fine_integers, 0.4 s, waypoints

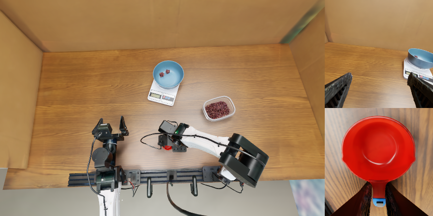R 148 -42 20, -1 0 -100, 100 -4 -1, 18. L 245 256 185, 100 1 -9, 2 -99 10, 89. Camera 31 26 908, 34 0 -94, -4 -100 -2
14836,-4196,1970,-22627,-21681,175,1836,24453,25632,18493,22744,1263,20782,8880

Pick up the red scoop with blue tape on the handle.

14957,-4373,4448,-22713,-21558,285,580,24454,25634,18501,22736,1258,20800,5032
